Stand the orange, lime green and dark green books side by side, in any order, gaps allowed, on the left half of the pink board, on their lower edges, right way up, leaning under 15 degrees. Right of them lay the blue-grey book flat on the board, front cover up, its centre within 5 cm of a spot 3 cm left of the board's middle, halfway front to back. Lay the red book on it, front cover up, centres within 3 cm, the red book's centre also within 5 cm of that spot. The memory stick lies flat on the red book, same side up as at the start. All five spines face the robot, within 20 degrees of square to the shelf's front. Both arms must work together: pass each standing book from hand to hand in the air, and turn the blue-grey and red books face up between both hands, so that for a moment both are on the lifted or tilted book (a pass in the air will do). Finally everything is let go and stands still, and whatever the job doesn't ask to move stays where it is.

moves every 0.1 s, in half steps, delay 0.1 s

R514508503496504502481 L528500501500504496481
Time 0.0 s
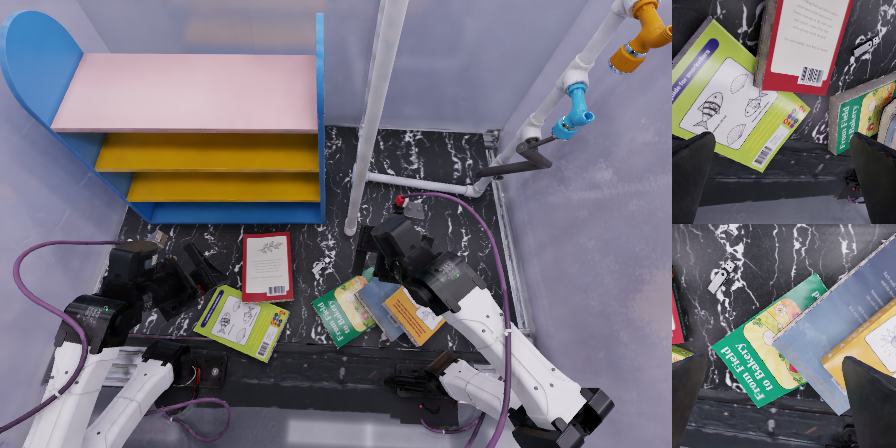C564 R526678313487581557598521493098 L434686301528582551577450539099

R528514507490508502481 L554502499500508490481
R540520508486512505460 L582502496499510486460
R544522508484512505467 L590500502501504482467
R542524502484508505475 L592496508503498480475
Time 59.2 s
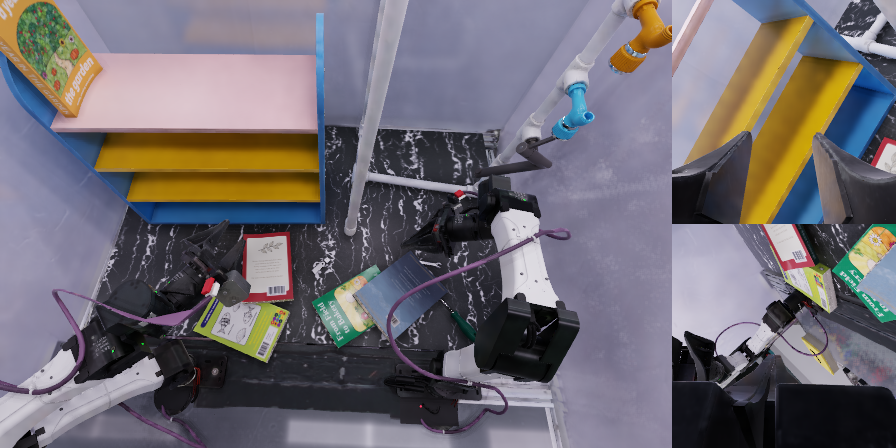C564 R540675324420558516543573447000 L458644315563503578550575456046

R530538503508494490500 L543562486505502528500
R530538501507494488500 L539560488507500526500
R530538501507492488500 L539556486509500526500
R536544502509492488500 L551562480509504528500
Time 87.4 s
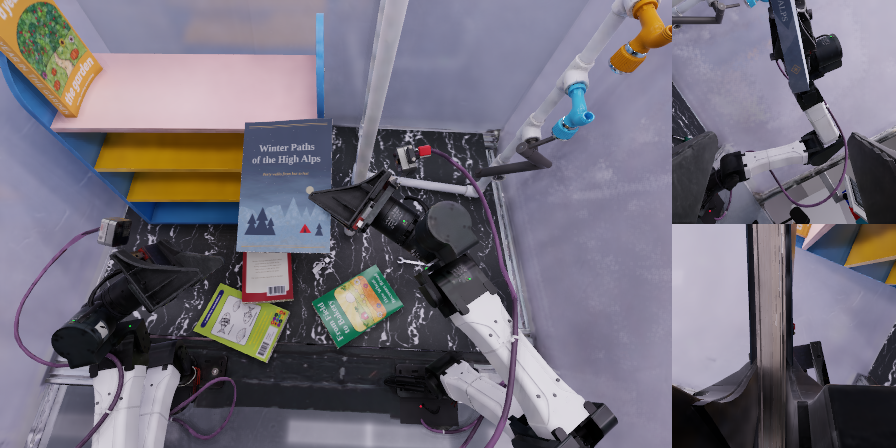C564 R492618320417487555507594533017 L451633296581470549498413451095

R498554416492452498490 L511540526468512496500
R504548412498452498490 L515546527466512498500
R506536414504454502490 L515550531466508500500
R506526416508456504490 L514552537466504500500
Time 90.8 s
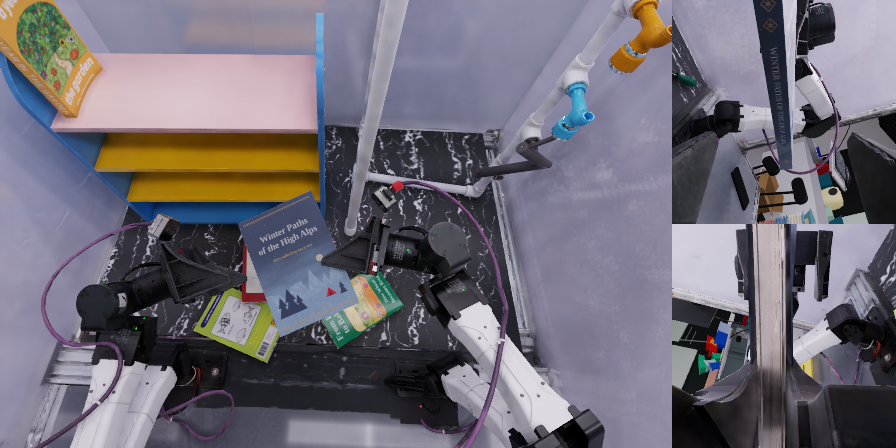C564 R496642303402497519503595530017 L459646296592486537497404471095

L500498494
L502498496
hold
hold
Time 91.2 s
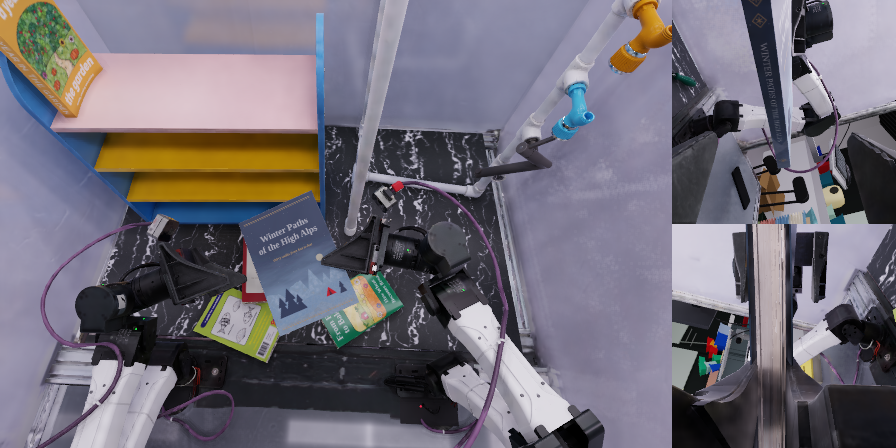C564 R496642303402498520504595530017 L459646296592485537497405470095

hold
L520498509
L539496518498502498500
L557492529498500498492
L556486545498492498492
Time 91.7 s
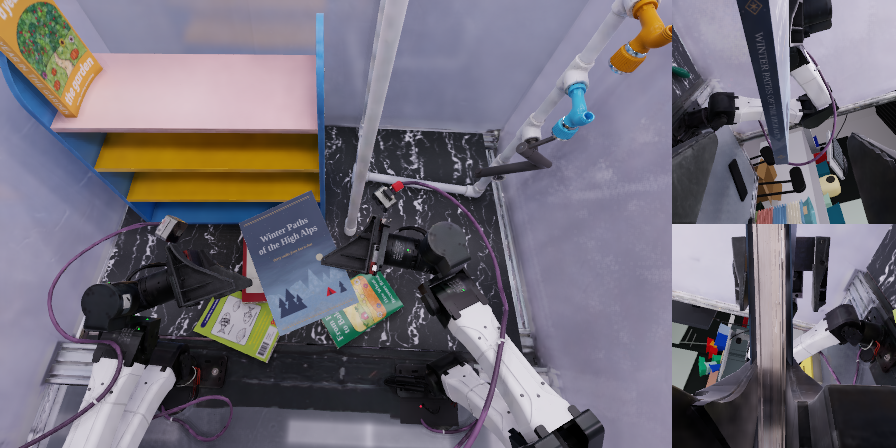C564 R496642303402498520504595530017 L463646294594485531494404471095

L546478552502484500494
L534474546508480500500
L526474541510482500472
L522476533510484498472
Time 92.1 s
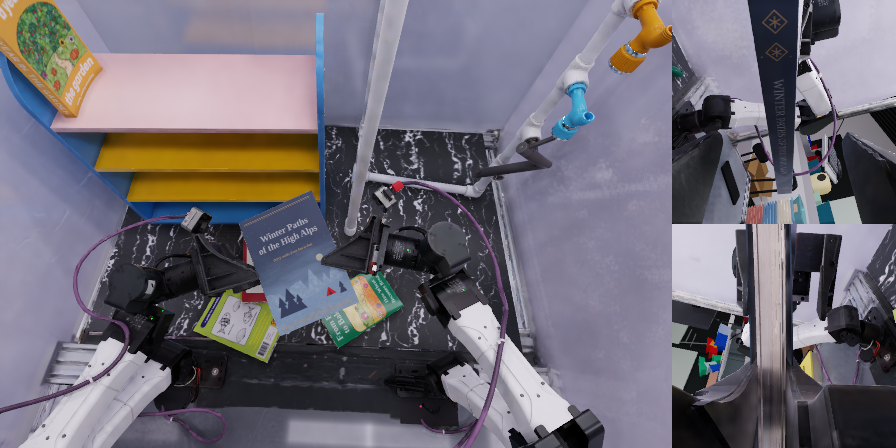C564 R496642303402498520504595530017 L471646298594486531494403475085

L519476529508486498480
L517474525508488498500
L515468521512490497500
L513466521512492497500
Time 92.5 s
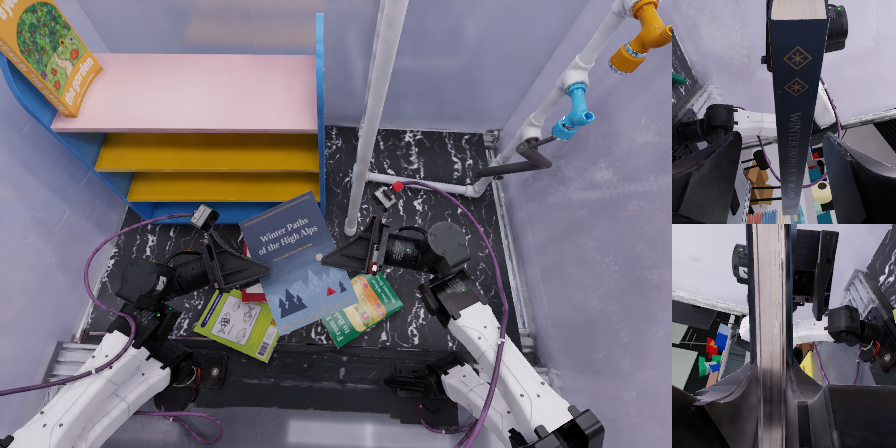C564 R496642303402498520504595530017 L474647300593488533496403476061

L511466518512492497472
L511468516512492497472
L507466512514494495460
L502468510514494495465
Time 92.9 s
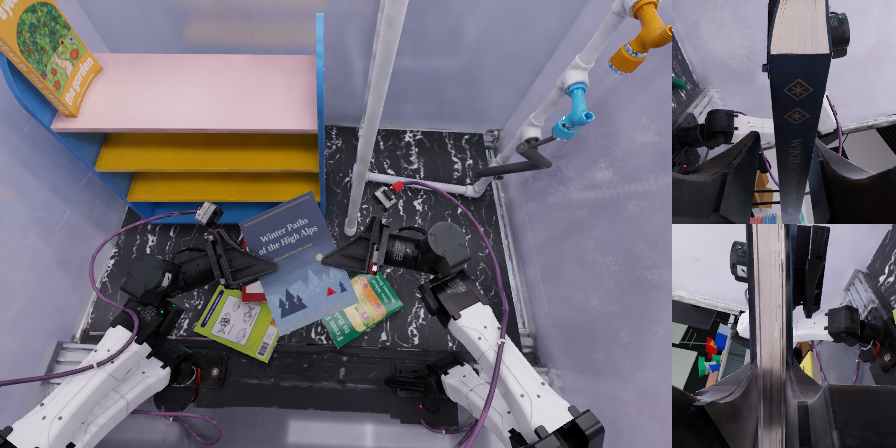C564 R496642303402498520504595530017 L476647302593488534496403476032

L500472510512494497471
L501482512508494500484
L501484512508494500484
L501484512508494500484
L501484512506494500490
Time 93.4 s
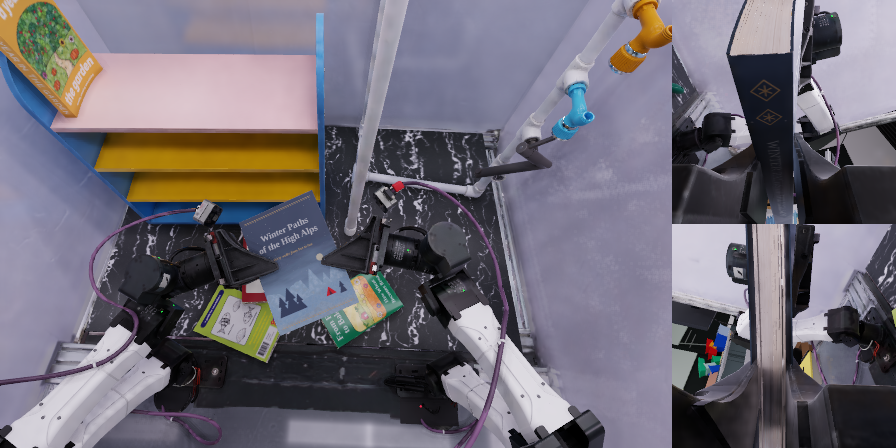C564 R496642303402498520504595530017 L476645302593486534495404473017

L500486510506494500490
L498490510504494500490
R498506500 L498494508
R498508500 L498498508
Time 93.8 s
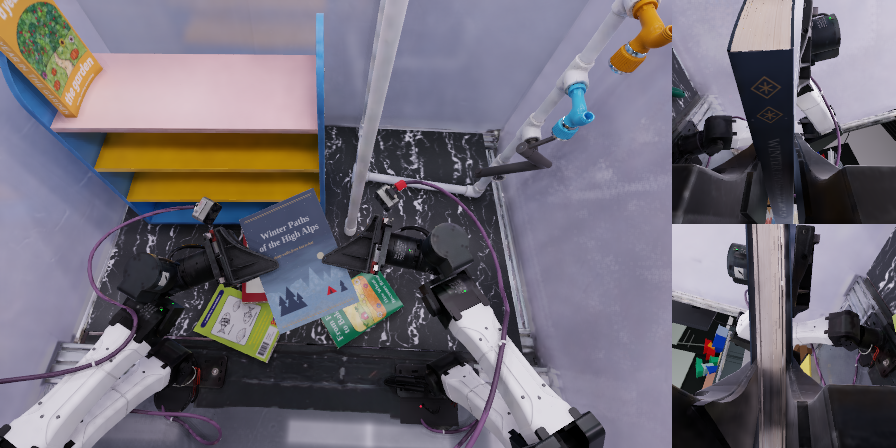C564 R496641303402496521503595532017 L476643302593485534495405471016

R498508500 L498498508
R498508500 L498498508
R498508500 L498498508
R498510500496498498532 L498496506
R496512500494498498532 L498494506
R510512498494498498540 L496484504504496496490
R524514495496498496536 L494464492510500490490
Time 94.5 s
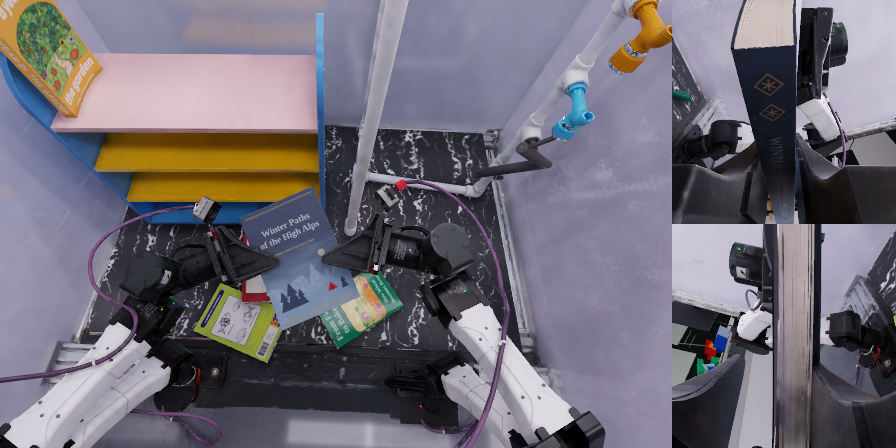C564 R496640303402496521503595531047 L477645304592487537498404472017

R553516487496498496540 L493464488510502490490
R579518482496500496533 L495464482512504489490
R571528485492500494515 L495462476512510489490
R569530481486494493506 L489456478508504492490
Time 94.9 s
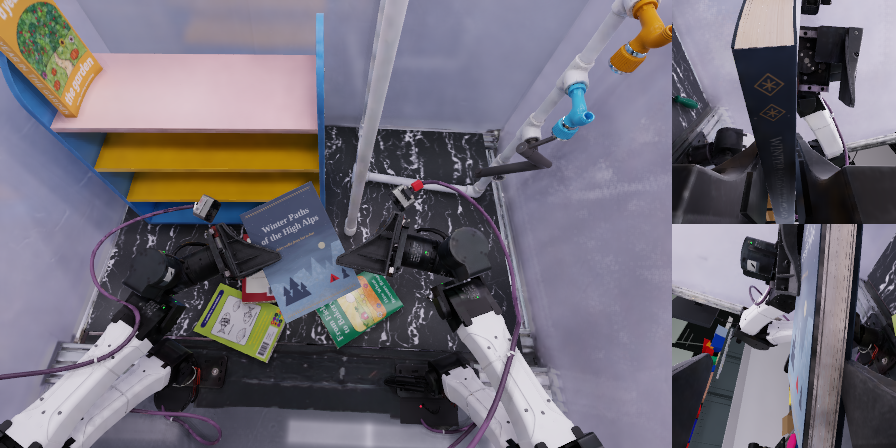C564 R504638302403494522502593536093 L477646307590489541500404474017

R571528479482488491500 L481452481500496494490
R557528483480488493500 L483452479500498494490
R535514484480488495500 L467432480500486494490
R507504484478484495500 L455414480500480492490
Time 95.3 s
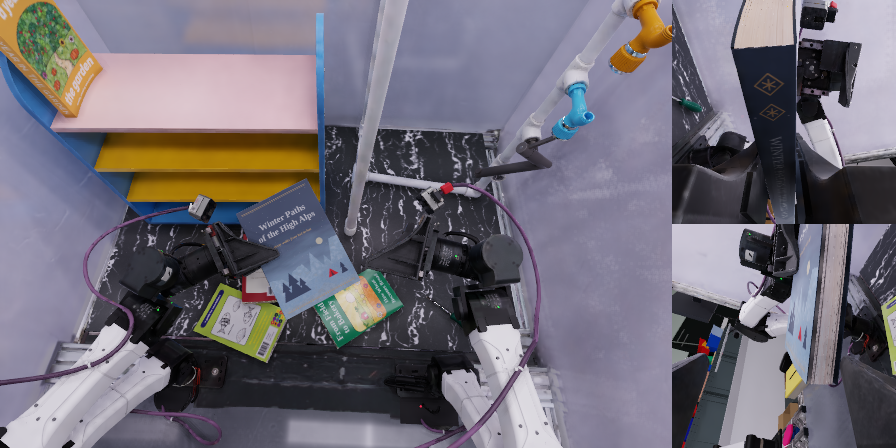C564 R514637300403496522504593535096 L475645308588492547503402478017

R498494494478486495500 L443400481496470492490
R496482504478490497500 L435394479496466492490
R494480510476494497500 L433402485492462492490
R493490516472498497500 L436416491488462495490
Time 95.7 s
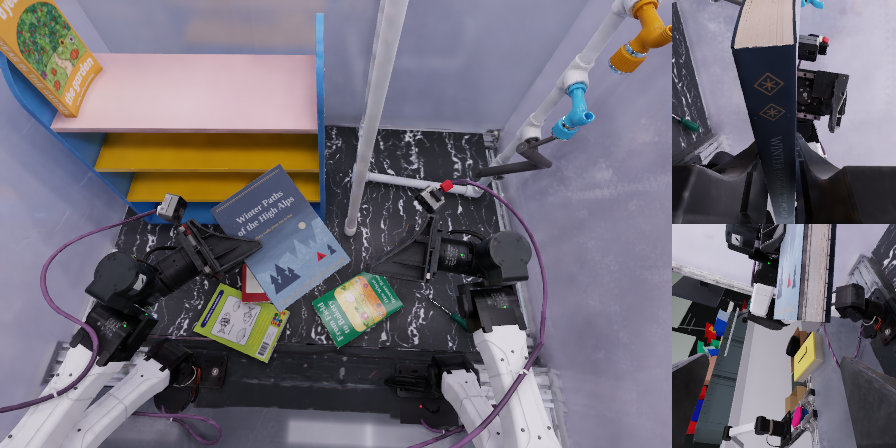C564 R514633297401497515503594534096 L468634308578495562508402483017

R493494520470500497500 L436426501484462497490
R493496522470502497500 L436424503486462495490
R495504522472504499500 L438424509486462493490
R495506520474506499500 L441426515486462493490
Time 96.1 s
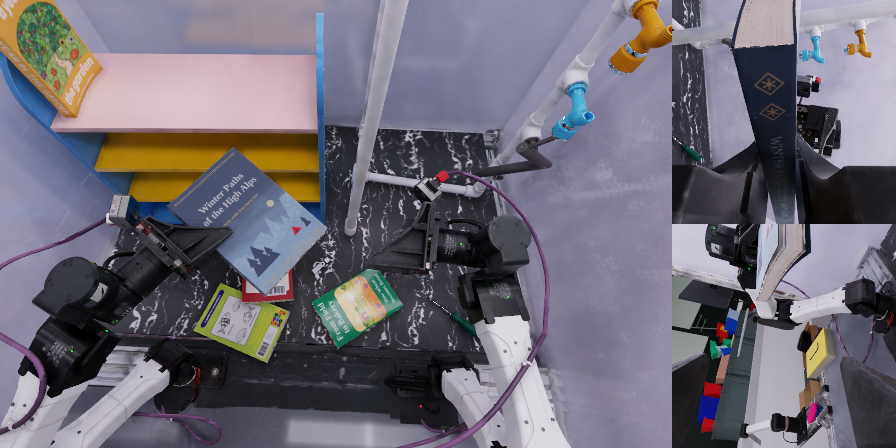C564 R514630299401499513503596526096 L457624309561503579514401492017

R497512516480508499500 L439426523485462489490
R499516514484508499500 L439426527487462485490
R500522510490506498500 L437428533489462480490
R502528504494506498500 L436428535491460478490
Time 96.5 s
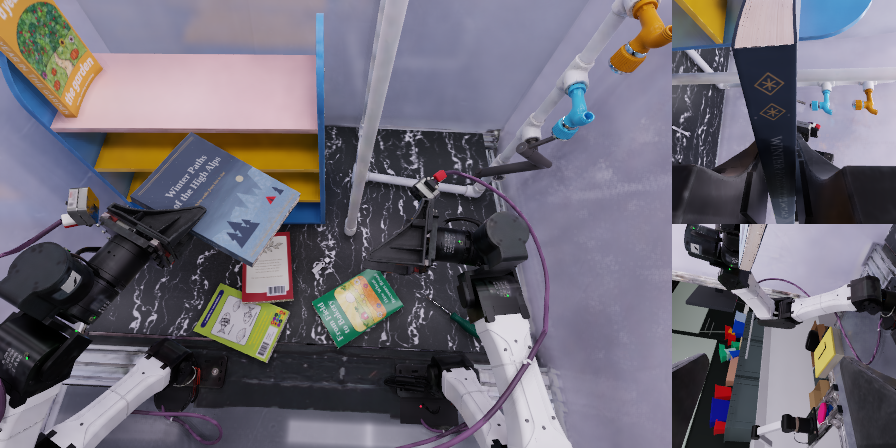C564 R513630299401500514503598522096 L447618315541514590519402506017

R504540504498506500500 L440426541491462476490
R506552504502508500500 L448426542495464474490
R506550510500508500500 L467436530501478476490
R507544514500508500500 L475442527503482476490
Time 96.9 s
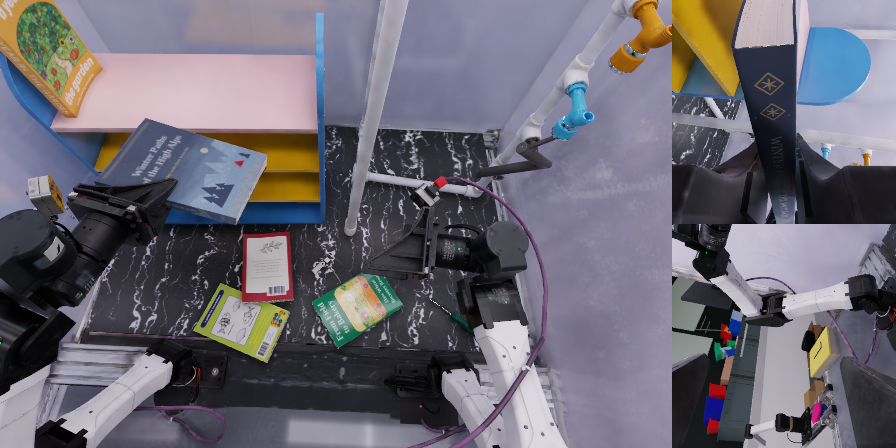C564 R513633297401499514502597525096 L437613323518523596516403520017

R507540518502510500500 L481446523505486476490
R509544518500510500500 L483438523509486476490
R509542518498510500500 L485430519513488473490
R509536520498510500500 L490434510515492475490
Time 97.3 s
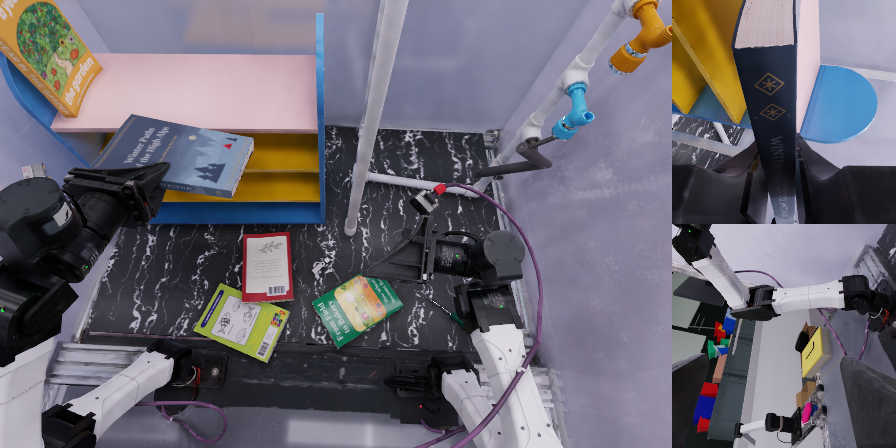C564 R514636296401498514502596529096 L433613330506531595513405530017

R507532520496510498500 L494438508517494475490
R507532520496510498500 L498440506517496477490
R507532520494510498500 L500442506517498477490
R507536520494510500500 L500438508519498477490
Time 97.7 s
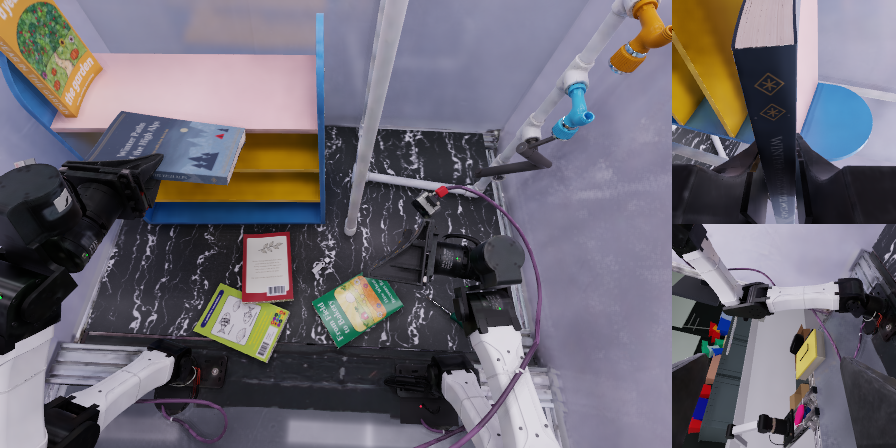C564 R514638296401497515502595532096 L430612333501533594510406533017

R507536520494510500500 L498438510519498477490
R507536522494510500500 L498440508519498477490
R507528520494510500500 L502440504521500477490
R505524520492510500500 L508442500521502477490
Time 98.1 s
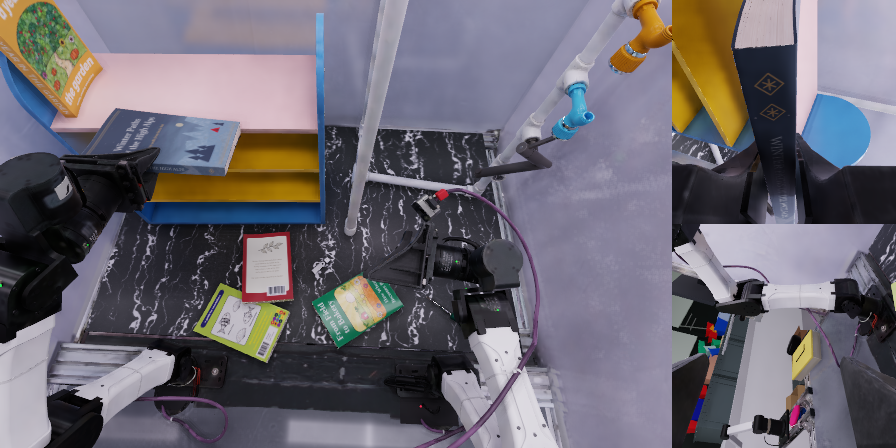C564 R514640296401497515502594533096 L429612335497534594509407535016

R505524520490508498500 L510442496521504477490
R505524520488508499500 L510442496521504477490
R505526522488508499500 L510442496523504479490
R505524520488508499500 L510442496523504479490
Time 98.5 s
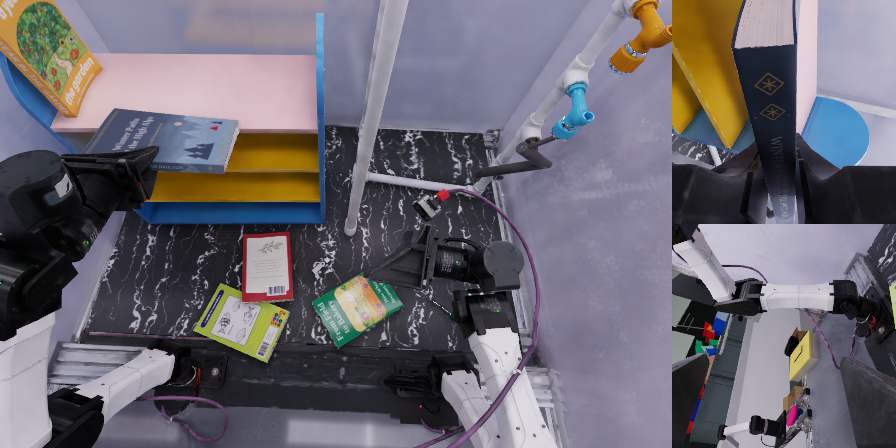C564 R515640296401497516502594534096 L428612335496535594508407535016

R503520516490506498500 L510444496523504481490
R500512510494504500500 L510446496521506483490
R500506506 L510452496519506487490
L508462498516506491490
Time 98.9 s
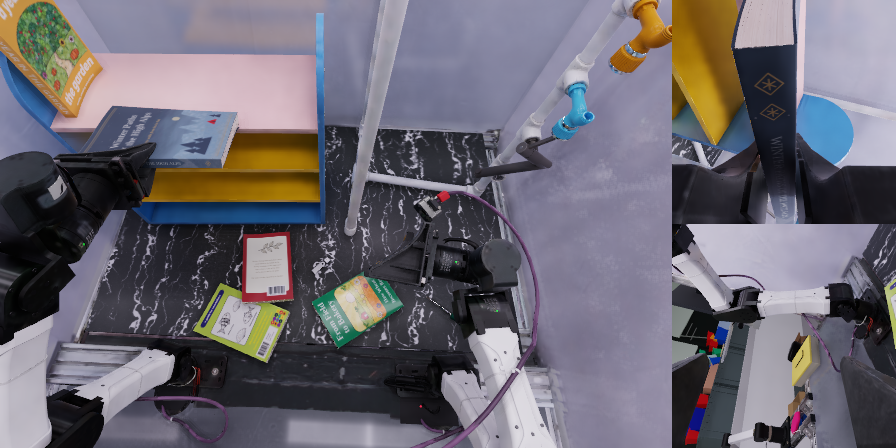C564 R515642298402498519504595530096 L429609335498531595501405531016

L508474502510504498490
R500496498 L506486504506502500490
R500494498 L502496504
R500496498 L502504506
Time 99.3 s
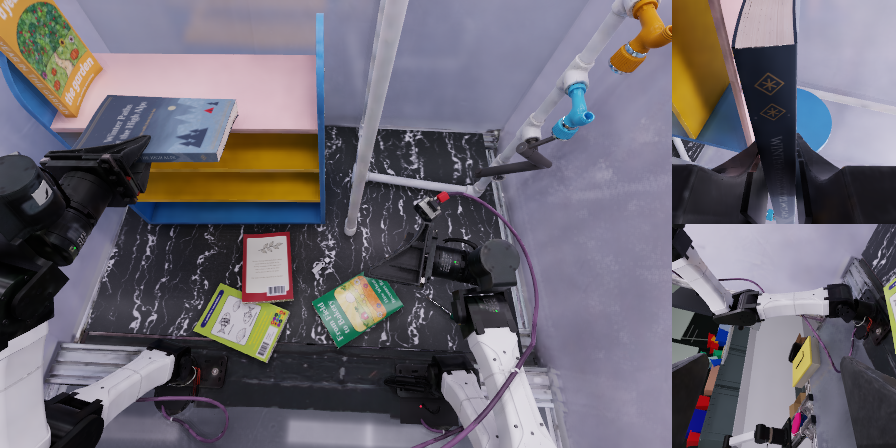C564 R515643298402498520504595530096 L429604334501525597498403525016

R500496498 L502508504
L502510504
L500510504
L498510504
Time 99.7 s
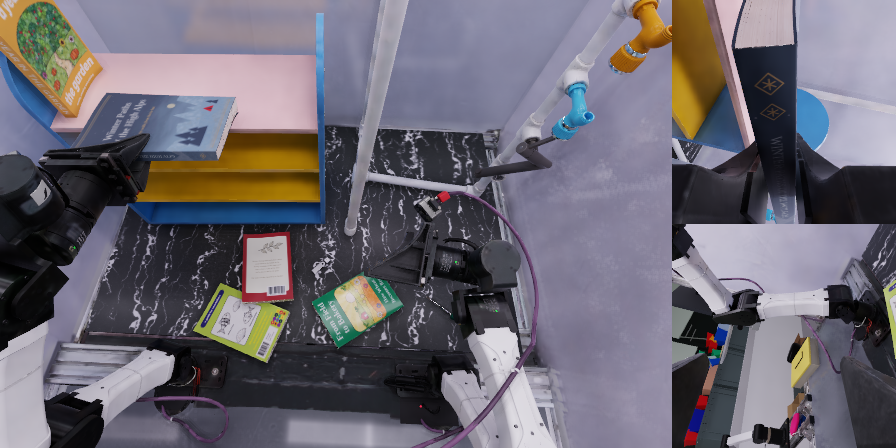C564 R515642298402497520503595531096 L429603334501524597498403524016

L498510504
L498508502
L498508502
L498508502
L498508500
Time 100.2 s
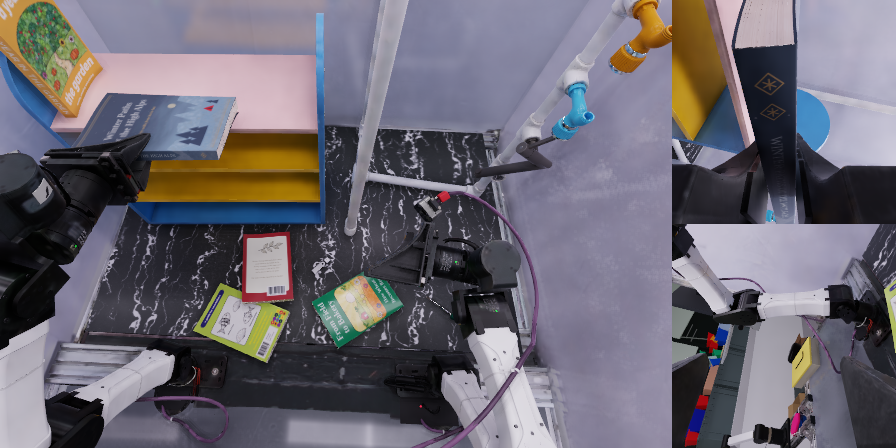C564 R515642298402497520503595531096 L429604335501525597498403525016

L500508500
L500506500
L500506500
L502506500
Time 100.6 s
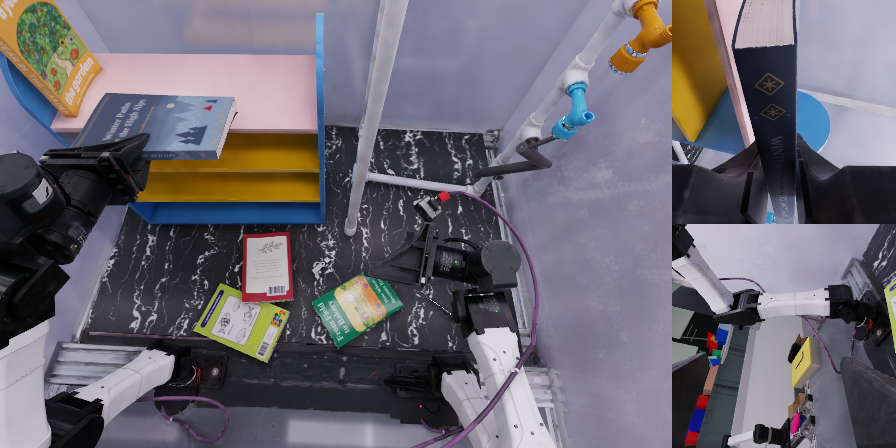C564 R515642298402497520503595531096 L429604335500525597499403525016

L502506500
L505506520496502500490
L510504538494506500490
L507504566490504500490
L506492580492504500490
L501484562
L499484558498502498490
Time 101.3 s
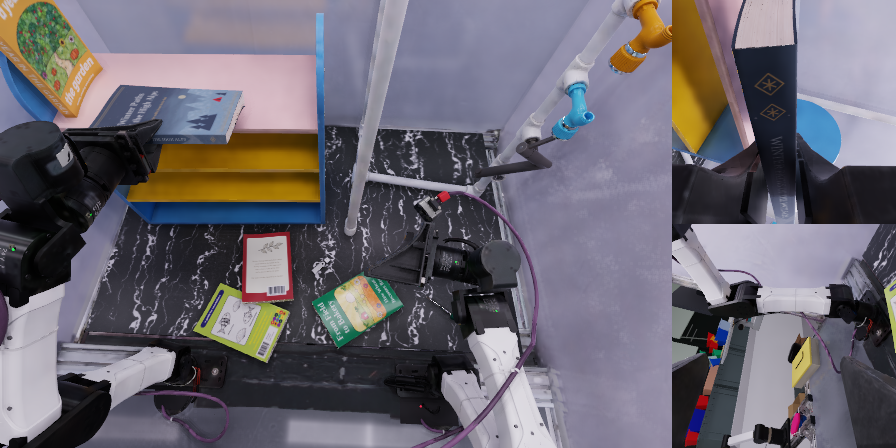C564 R515642298402497520503595531096 L430607346500532595501405532016

L494474552500502496490
L494460538506502496490
L494470546504502496490
L496488548
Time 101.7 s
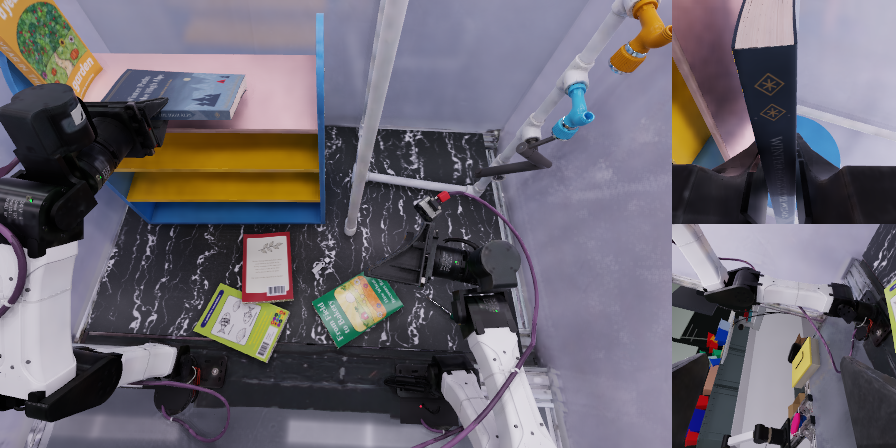C564 R515642298402497520503595531096 L430607356499534594500406534016

L495486556502502498490
L495488562502502498490
L495490562500502498490
L495488556
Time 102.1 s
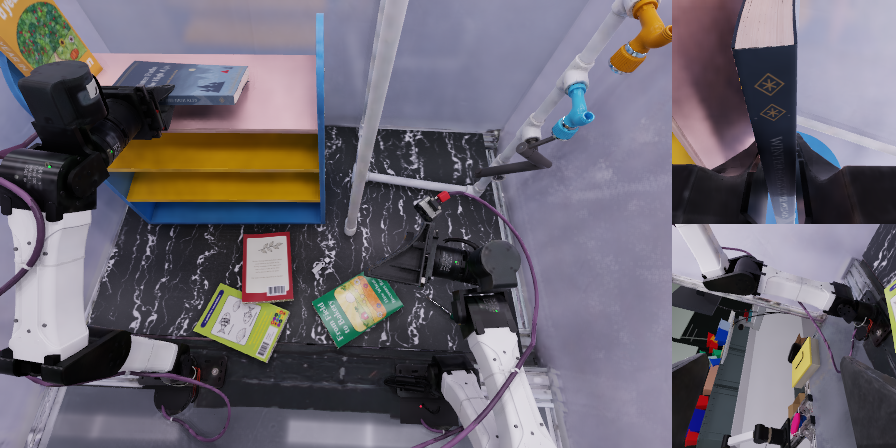C564 R515642298402497520503595531096 L430609367498537593500407537016

L494484534
L493486524
L493482518504502496490
L495480518506502496490
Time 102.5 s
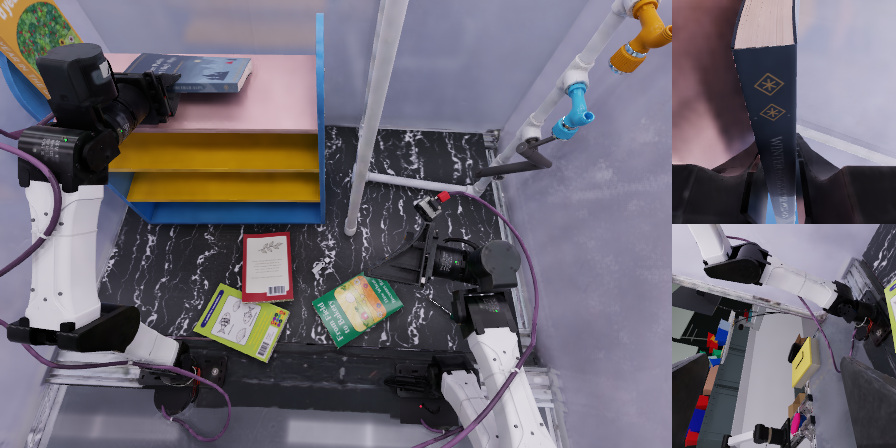C564 R515642298402497520503595531096 L430611374499539592500408539016

L495490516506502496490
L494500506506502496490
L494496502506502498490
L492500494
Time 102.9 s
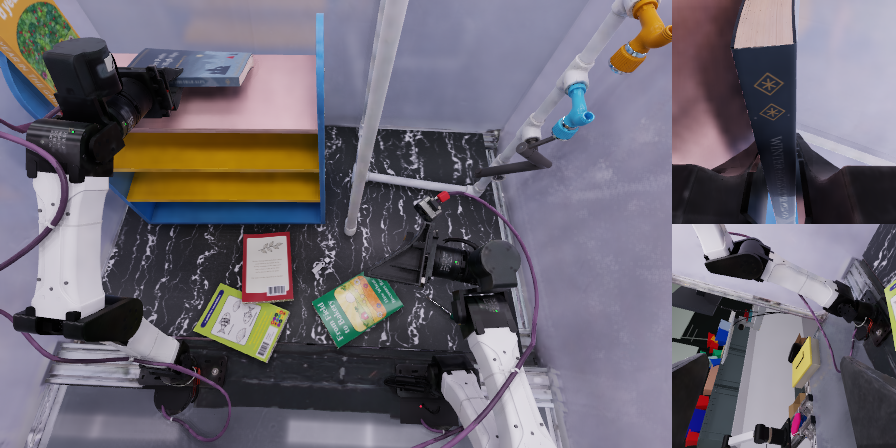C564 R515642298402497520503595530096 L430612378499538593500407538016

L491502484500500498490
L491508482498500500490
L489512480
L489512480494500500490
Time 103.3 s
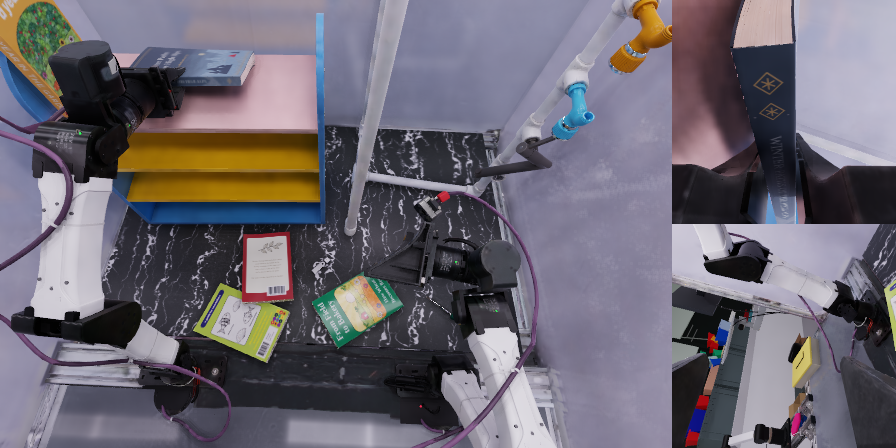C564 R515642298402497520503595530096 L430613379500536593499407536016

L489512480494500500490
L489510480492500500490
L489510480492500500490
L489510480492500500490
L489510480492500500490
L491510480492500500490
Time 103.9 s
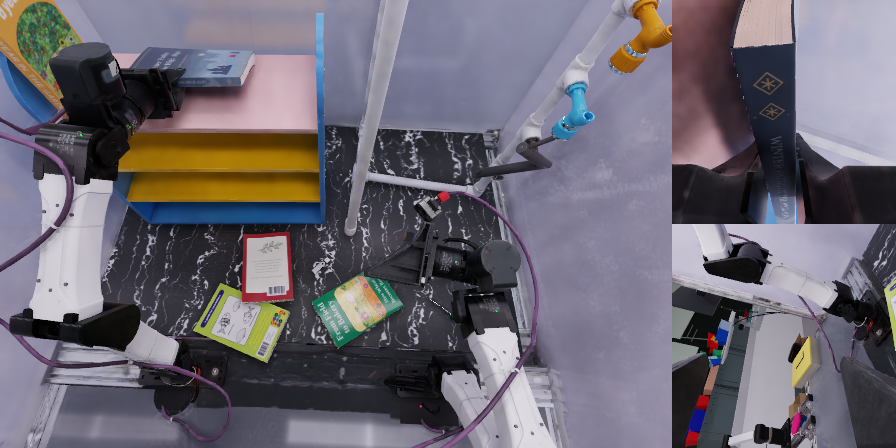C564 R515642298402497520503595530096 L430613379500536593499407536016

L491510480492500500490
L495510484494500502490
L497510488
L502510496
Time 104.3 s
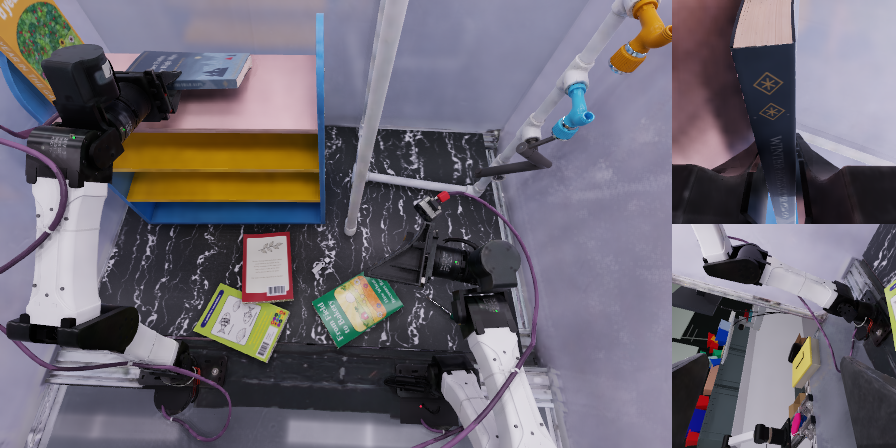C564 R515642298402497520503595530096 L429613377500537593498407537016

L502512502
L502512506
L502510506
L502510506
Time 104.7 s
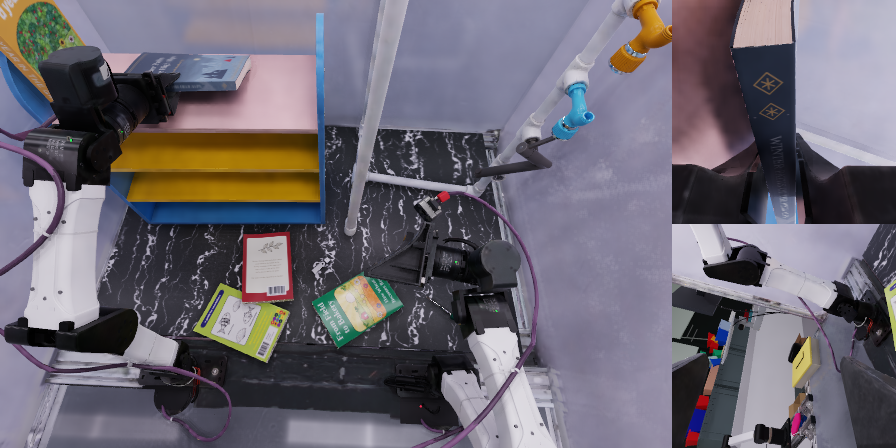C564 R515642298402497520503595530096 L429613376499537593498407537016

L502510506
L502510506
L502510506
L502510506
L502510506
L502508504
L502508504
L502508504
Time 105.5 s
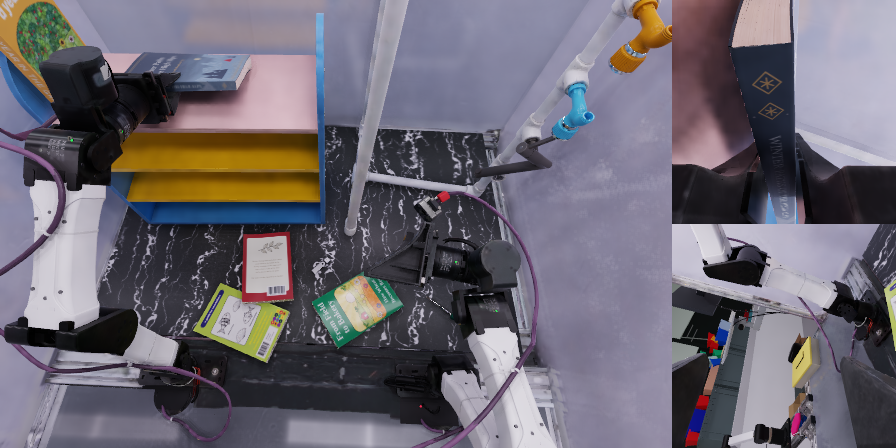C564 R515642298402497520503595530096 L429613376500537593499407537016

L502508504
L502508504
L502508504
L502516504498500500515
L502524504498500500515
L502534498498500500529
L499514488506500496517
L500490452510498496511
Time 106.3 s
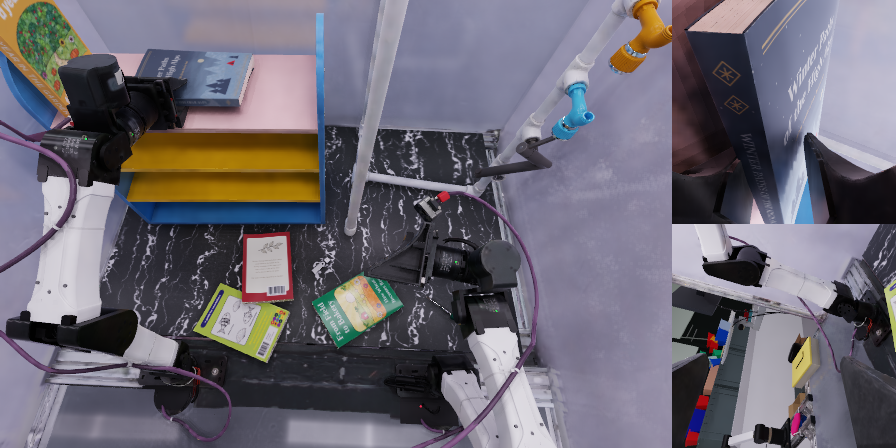C564 R515642298402497520503595530096 L429620378500541591501409541039

L500502420
L500504418
L500500408496498496500
L502498406496498496500
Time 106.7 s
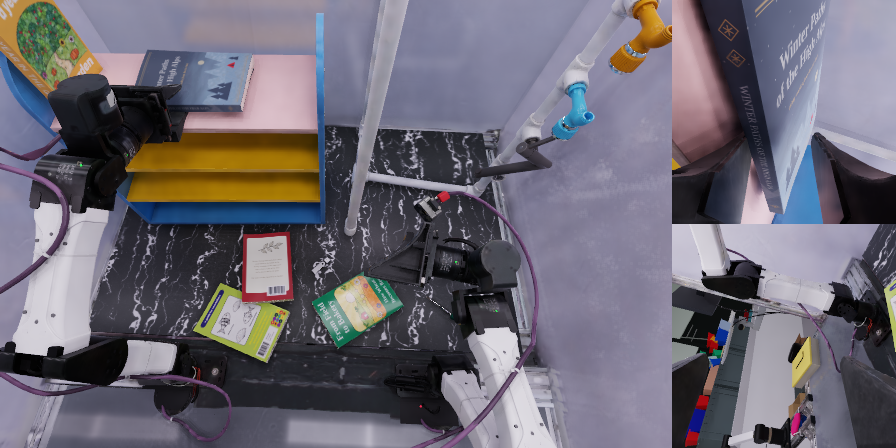C564 R515642298402497520503595530096 L428619370500537593501407537044

L502496410496498494500
L500490408496496494500
L498484418498496494500
L499482432498494494500
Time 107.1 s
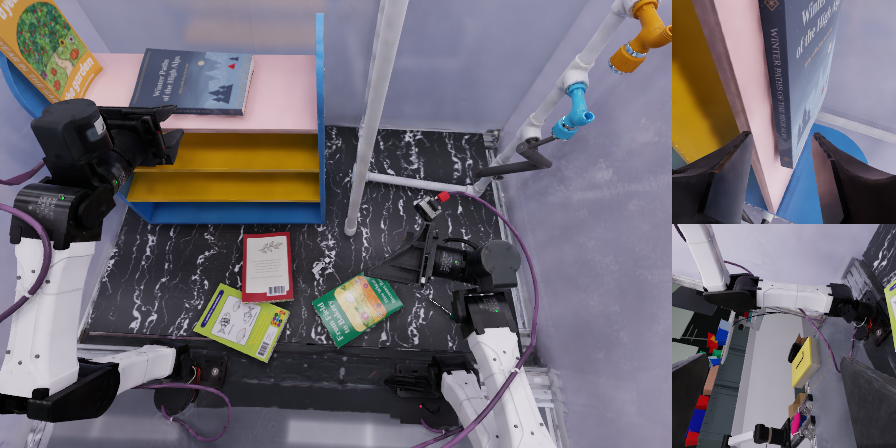C564 R515642298402497520503595530096 L429619358501538592502408538044

L497482444500494492500
L496484460502494492500
L496466458504494492500
L496450450504494490500
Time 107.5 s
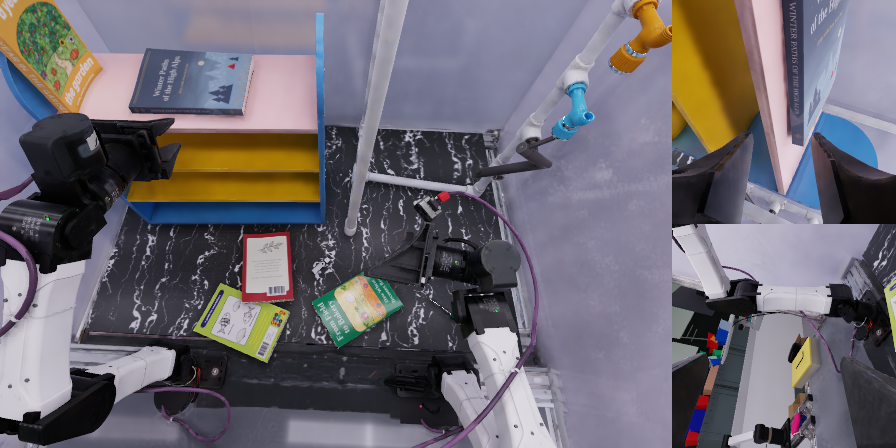C564 R515642298402497520503595530096 L429618351501540591504409540044

L498450456506494490500
L496448466508492490500
L495466480508492490500
L495474486505492488500
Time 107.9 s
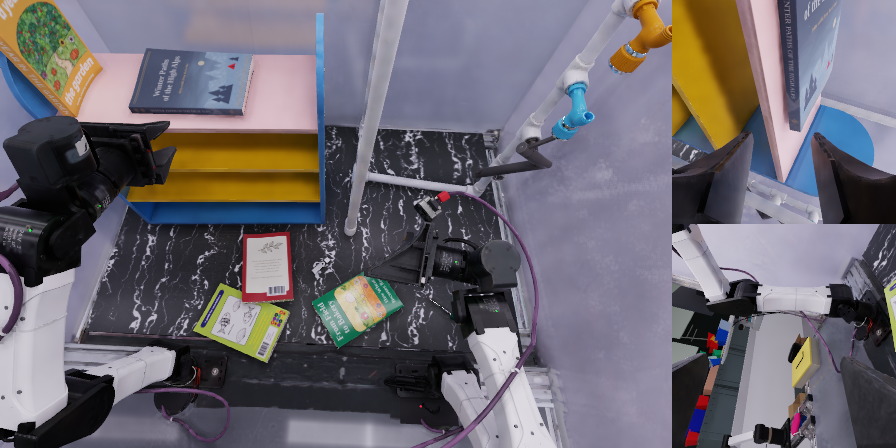C564 R515642298402497520503595530096 L430616346501541591505409541044

L493468488507492488500
L496468490507492488500
L496468490508494490500
L498476492508496492500
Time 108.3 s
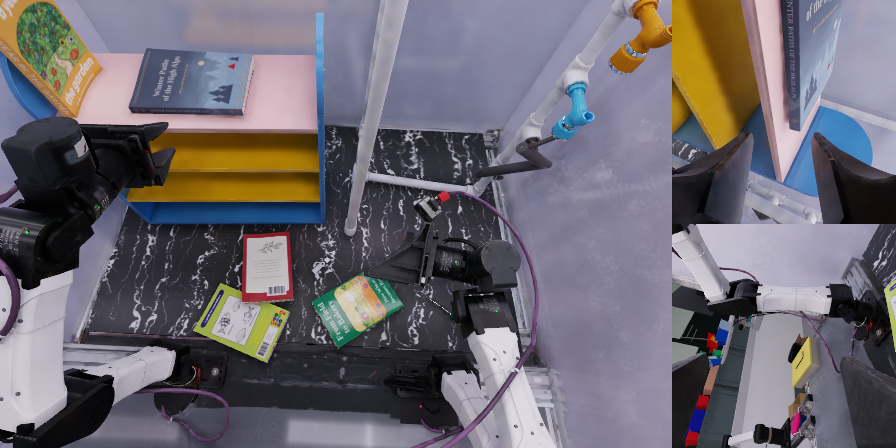C564 R515642298402497520503595530096 L429614346500541591502409541044

L498488496504498494500
L500494496
hold
hold
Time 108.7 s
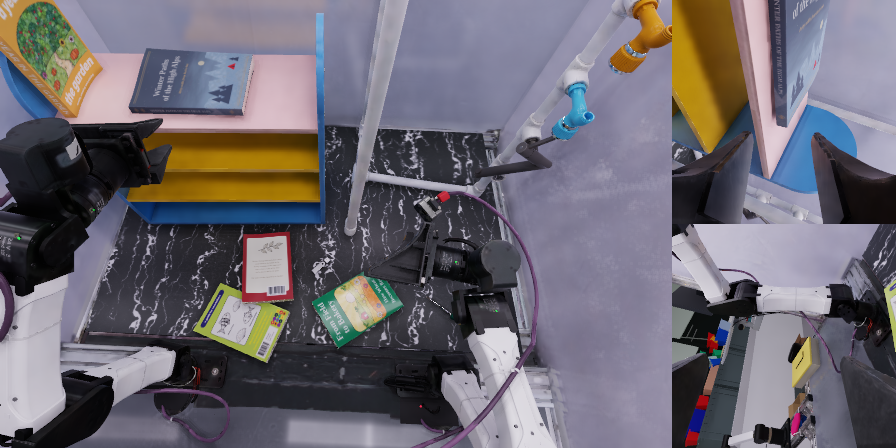C564 R515642298402497520503595530096 L429612345499539592498408539044

hold
R499512512502500496485 L514518491500506510494
R499524526504502494485 L527538481499512518494
R498540540504502490463 L541560468499516526483
